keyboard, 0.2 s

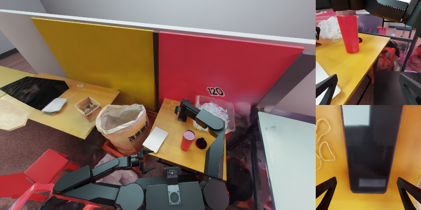R 211 909 678, 1 100 4, 96 0 -28, 100. L -42 847 275, 98 12 16, 16 1 -99, 99. Camera 942, -1 75 66, 100 1 0

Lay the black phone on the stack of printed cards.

R> f2
